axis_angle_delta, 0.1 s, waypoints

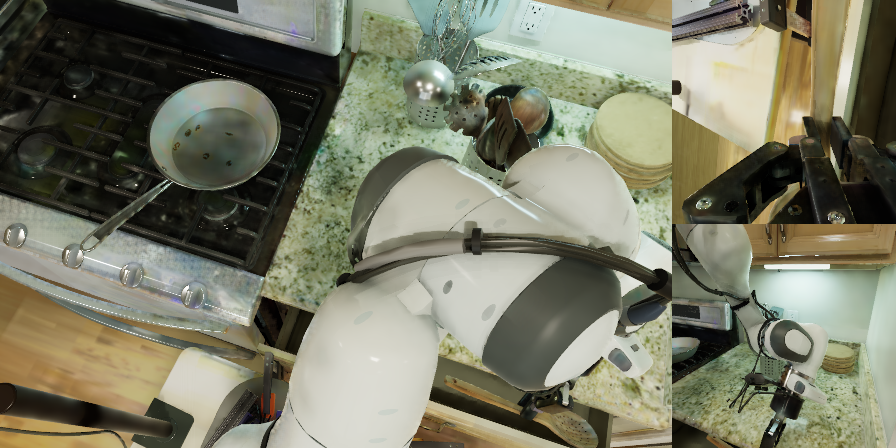R 250 -262 37, -65 14 -75, 76 18 -63, 16. Camera 43 -2 964, 39 16 -91, 39 -92 0

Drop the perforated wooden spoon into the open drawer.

position: 0.9 -0.6 -1.1; rotation: 0.99 0.05 -0.13 1.5; gripper: 0.0
